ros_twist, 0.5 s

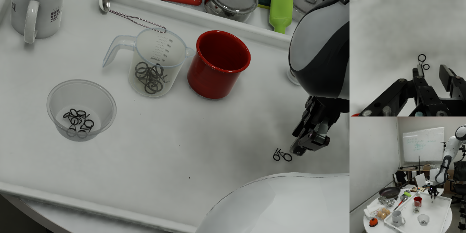R 469 -112 64, 0 -1 -100, -99 13 0, 30. Camera -93 177 705, 64 -11 -76, 14 -95 26

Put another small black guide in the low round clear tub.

twist: {linear: {x: 0.002, y: -0.007, z: -0.002}, angular: {x: 0.01, y: 0.01, z: 0.01}}
gripper: {position: 0.030}
